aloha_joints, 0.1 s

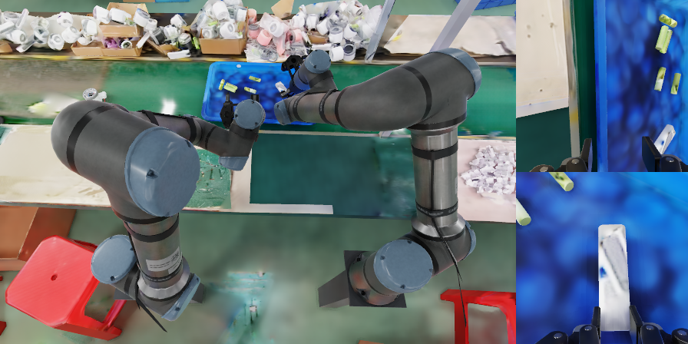R joints -62 -129 -98 -19 91 -2, 710 -111 28, 36 21 -91, 50 -86 0, 28. L joints -115 -110 -122 -3 104 -110, 528 23 120, 61 -2 -79, 79 -2 61, 48. Camera -137 -15 947, 47 2 -88, 3 -100 -1
[-2.014, -1.917, -2.131, -0.050, 1.816, -1.913, 0.55, -1.074, -2.244, -1.711, -0.327, 1.587, -0.033, 0.32]

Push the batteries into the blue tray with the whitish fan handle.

[-2.026, -1.845, -2.145, -0.119, 1.823, -1.923, 0.62, -1.075, -2.260, -1.715, -0.308, 1.588, -0.032, 0.00]
